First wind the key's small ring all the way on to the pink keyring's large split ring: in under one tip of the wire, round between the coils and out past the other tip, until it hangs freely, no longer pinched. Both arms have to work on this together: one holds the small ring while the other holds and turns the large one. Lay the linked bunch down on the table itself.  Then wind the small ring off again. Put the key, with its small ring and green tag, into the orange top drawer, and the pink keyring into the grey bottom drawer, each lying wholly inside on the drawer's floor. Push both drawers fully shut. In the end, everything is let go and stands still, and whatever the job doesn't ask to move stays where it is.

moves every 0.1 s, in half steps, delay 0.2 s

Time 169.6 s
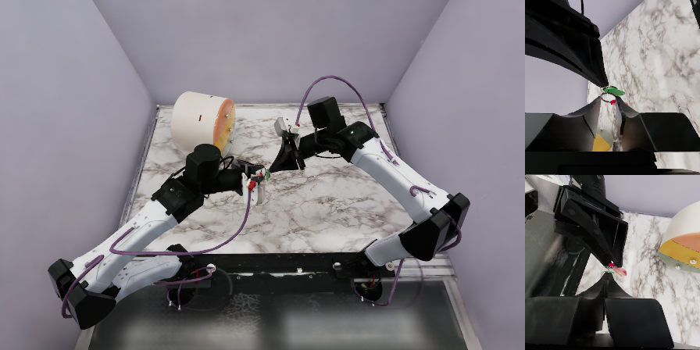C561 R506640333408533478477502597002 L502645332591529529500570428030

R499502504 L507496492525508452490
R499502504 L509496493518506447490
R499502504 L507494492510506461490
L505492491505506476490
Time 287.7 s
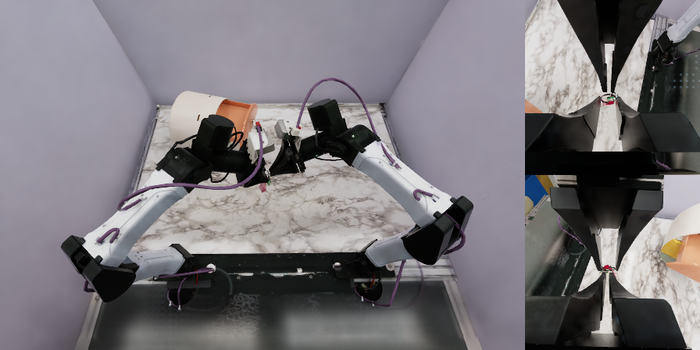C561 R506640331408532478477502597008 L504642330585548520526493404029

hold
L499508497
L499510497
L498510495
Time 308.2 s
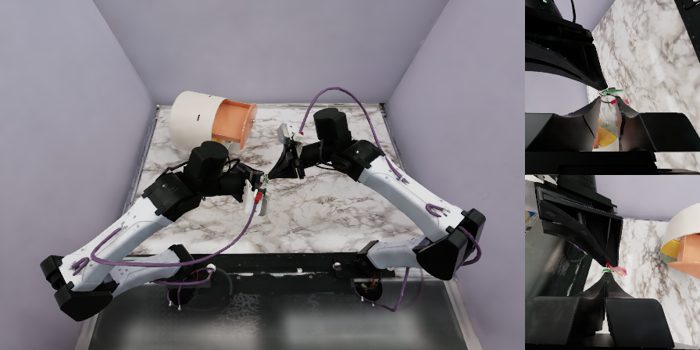C561 R505639327405527484484502599002 L501642325585547524483568429029

R503502510 L503500510465484491490
R503502510 L503500510463482490490
R503502510 L504502512463482490490
R503502510 L505502510461482490490
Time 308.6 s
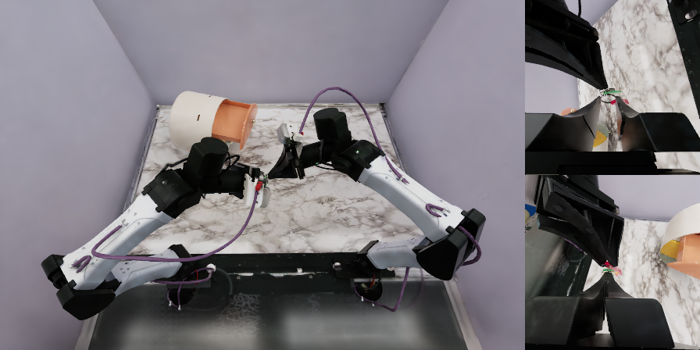C561 R505639328405527484484502599002 L501641324585547523490559420029

R502502507 L504502512461482490490
R502502507 L502502511461482490490
R502502505 L502502511461482490490
R501500503 L502502511461480490490
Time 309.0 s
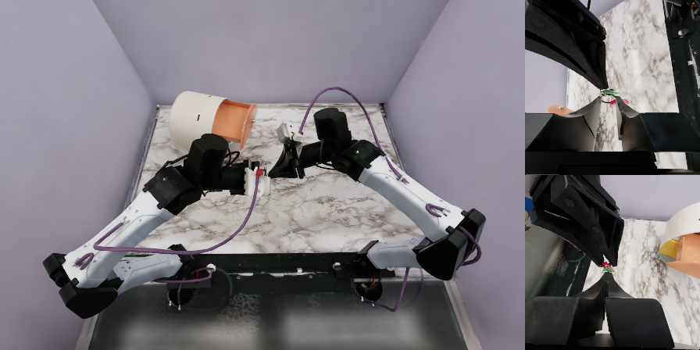C561 R505639328405527485485502599002 L501641325586546523499546411029

R501500503 L502504511459480489490
L502504511459480491490
L501504513459480491490
L501506513456478487490
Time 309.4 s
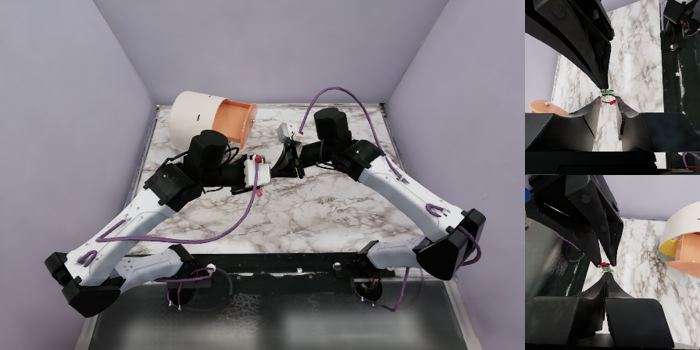C561 R505639328405527486486502599002 L501641325586546522508532405029

L499506513453478484490
L499506513451476482490
L499508513450476481490
R501502496 L499512513448476480490
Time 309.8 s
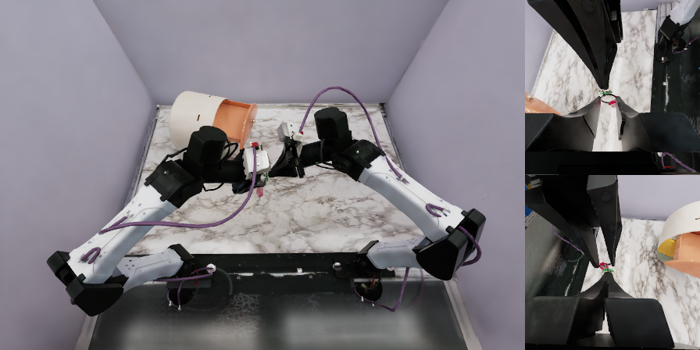C561 R505639329405527487486501599002 L502640325587544522518514403029

R502504494 L499514513446476479490
R502508494 L500518511458484486490
R503506493494500498499 L500518511471488491490
R503506493494498498499 L500518511482494495490
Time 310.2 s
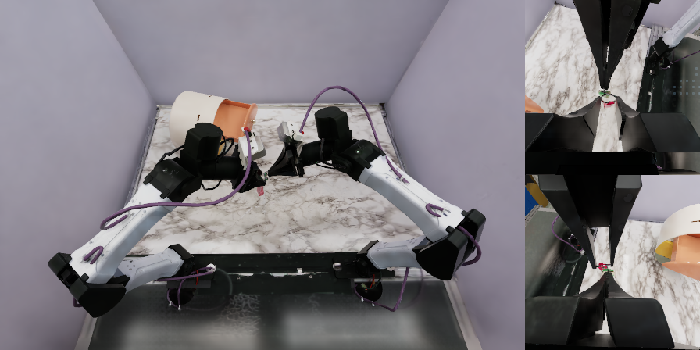C561 R505638329404526487487499599002 L501639326588541523528492404029

R503508493494498498499 L500520511486496497490
R503508493494498498499 L500520511490498498490
R503508493494498498499 L500520511490498498490
R503508493494498498499 L501520509491498501490
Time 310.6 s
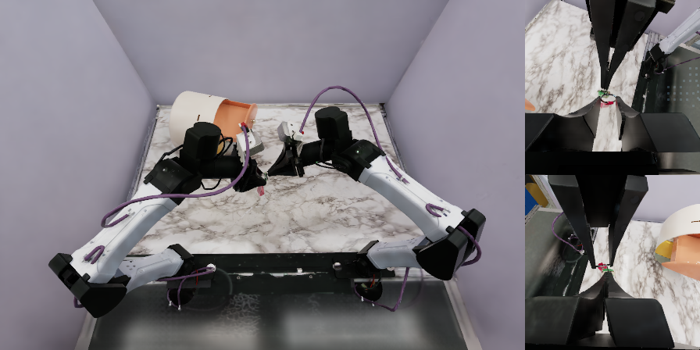C561 R505638330404526487487499599002 L502639326589540523531485406029

R503506493494498498499 L499518508493498502490
R502506490494498498499 L500518506496498505490
R500504489 L498514506
R499502491 L496512505498496506490
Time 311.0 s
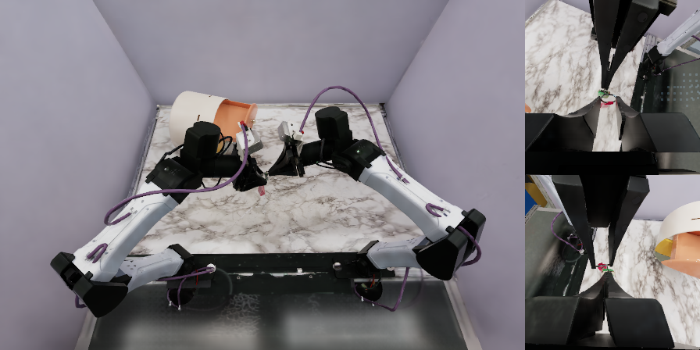C561 R505639330405527488488500599002 L502640326590538522530481407029

R497500490 L496510505
R498498489 L494508504
R497496490 L494508504
R497496490 L496508505
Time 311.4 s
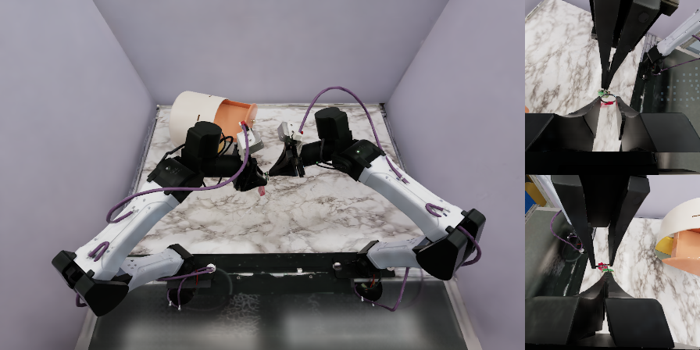C561 R505640330405528489489501599002 L502641327590539521530481407029

R497496490 L497506503
R497496490 L496506505
R497496490 L497506503
R498496493 L497502503
R498494495
R498494495
R498496495
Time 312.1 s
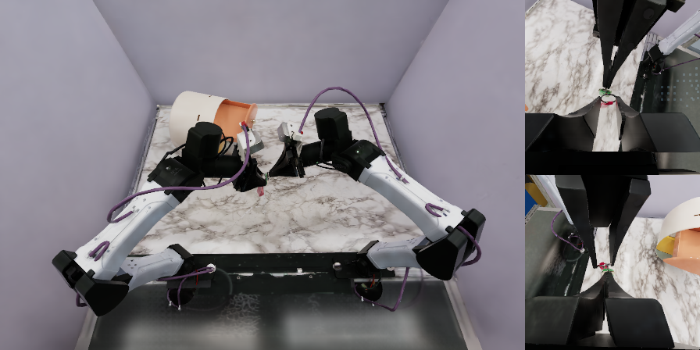C561 R505640330405528488488502599002 L502641327589540522532480407029

R498496495
R499496497
R499496497
R499496497
R499496497
R499496497
R499496497
R499496497
R499496497
R499496497
R499496497499498502509
R499496497
R499496497
L502496501
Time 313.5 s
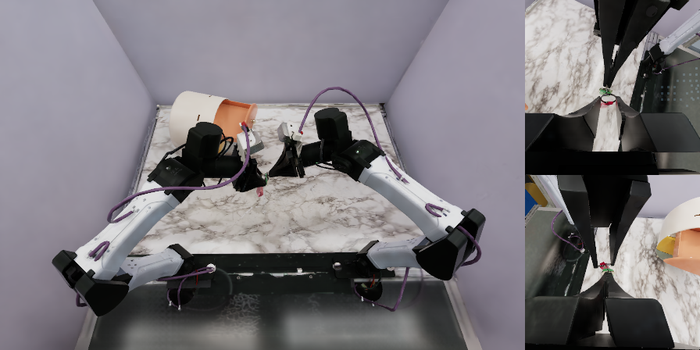C561 R505640330405528488488502599002 L501642327588541522532480407029

L503496499
R498496499 L503494499
R496496500 L503494499
R494496500 L503494499
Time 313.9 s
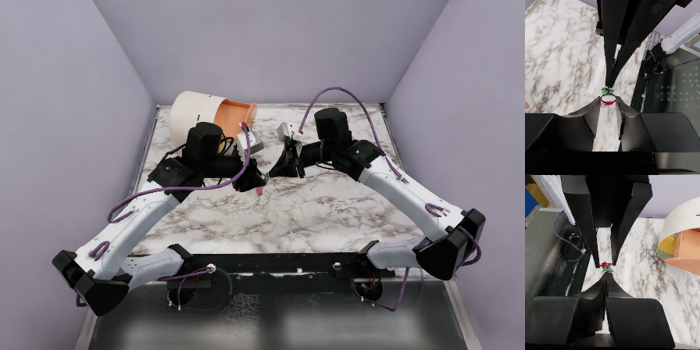C561 R505640329405528488488503599002 L501642327588542523533481408029

R494496500 L503494499
R492494499 L503494499
R491494501 L503494499
R491494501 L503494499
R491494501 L503494499
R491494501 L503494499
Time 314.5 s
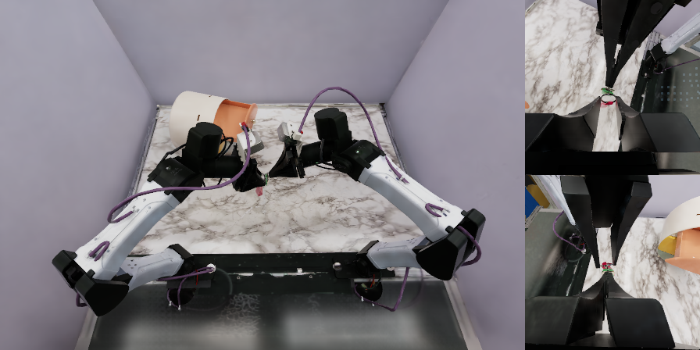C561 R505640329405528487488503599002 L501642327588542523533481408029

R492494503 L503494499
R492494503 L503496499
R492494503 L503496499
R495492502 L503496499
R495490502506500502500 L503496499
R497490503 L502496501
R497490503 L502496501
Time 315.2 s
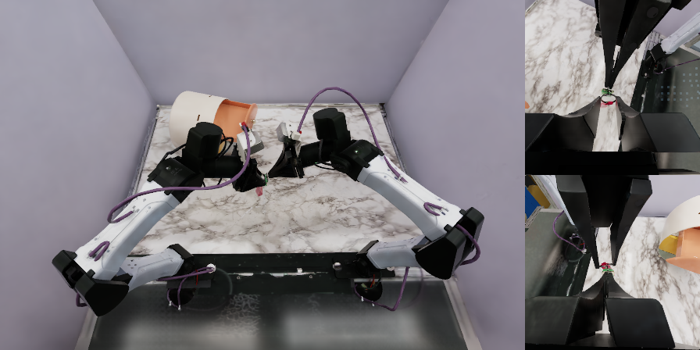C561 R505640329405528487488504599002 L501642327588542523533481408029

R497492501 L502498501
R497494501
R498496499
hold
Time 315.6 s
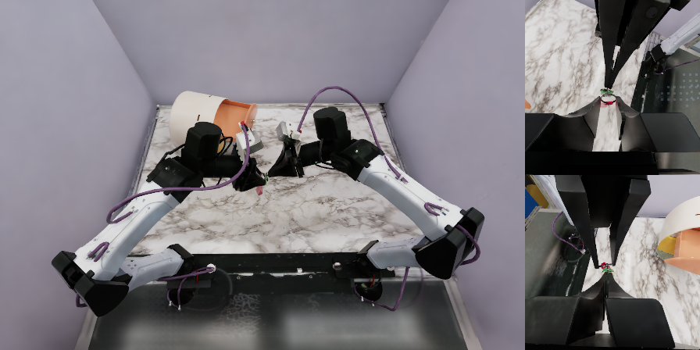C561 R505640330405528488488503599002 L501641327588541523533481408029

hold
hold
R498498499502500501514
R498498499502500501505
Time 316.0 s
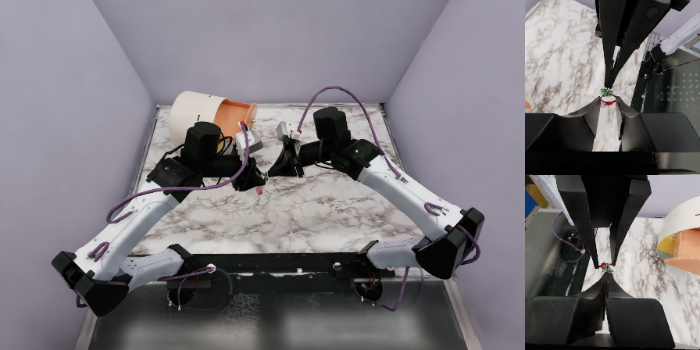C561 R505640330405528488489503599002 L501641327588541523533481408029

hold
R507508503497502497495 L499504502
R510512502495502496500 L499504502
R508512501495502496500 L499504502
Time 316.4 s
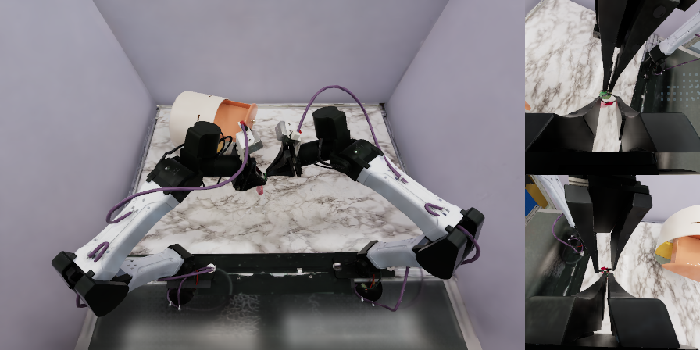C561 R503638329404526488487500599005 L501641327589540522532481407029

R507512498495500496500 L499504502
R507512498495500496500 L499504502
R505512498495500496500 L499504502
R503512497 L499504502
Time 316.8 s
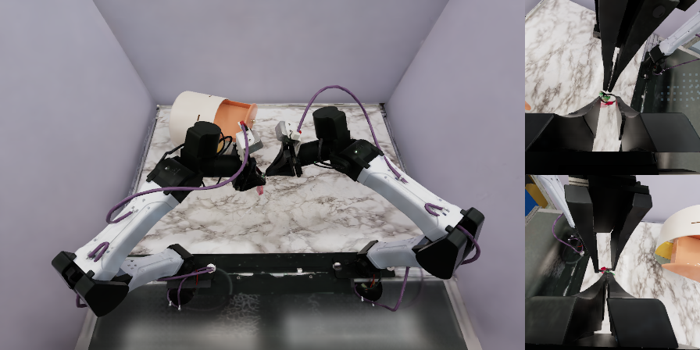C561 R503638329404527488487500599004 L501641327589540522532481407029

R501510498
R501508498
R501508498
R499508497
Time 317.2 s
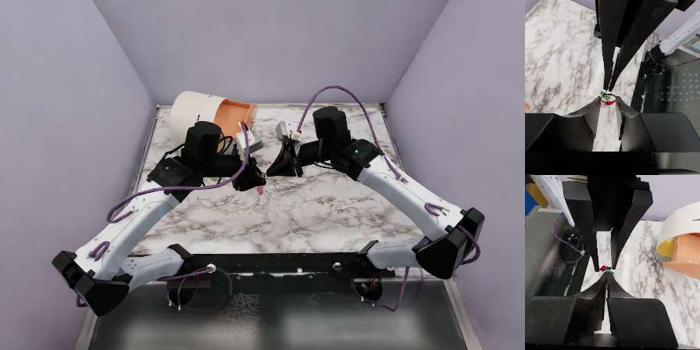C561 R504638329405527488487501599004 L501641327589540522532481407029

R499508497
R499508497
R499508497
R499508497
R499506497
R501506498
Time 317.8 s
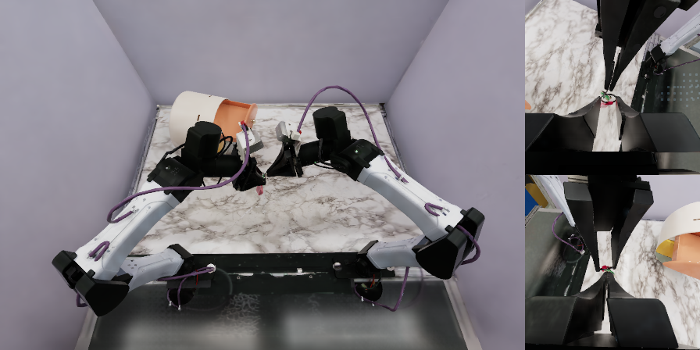C561 R504639329405527488487501599004 L501641327588541523533481407029

R500504500
R500504500
hold
hold
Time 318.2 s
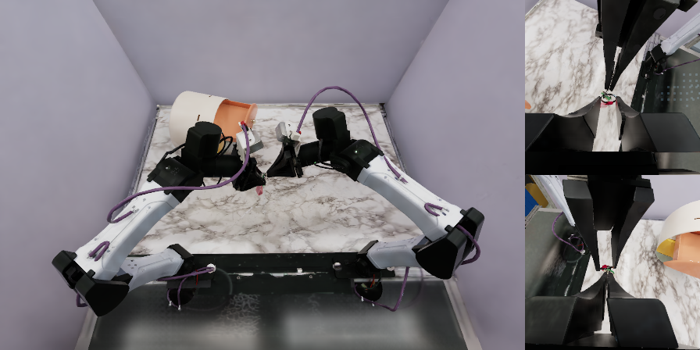C561 R504639329405528487487501599004 L501642327588541523533481408029

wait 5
L501498498510508502490
L501498498518514505490
L501498498525518507490
L502496494531520509490
L501494492533520508490
L501494492535520509490
